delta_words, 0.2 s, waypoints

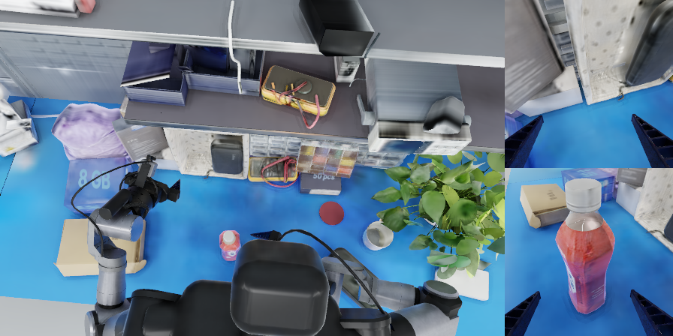R -10 1196 251, -82 42 38, 42 0 91, 103. L -270 1128 473, 26 59 77, 94 4 -35, 103. Camera 1320, 1 91 40, 100 -1 0

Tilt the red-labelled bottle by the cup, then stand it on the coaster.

R left 11 down 7 away 6 tipaway 0
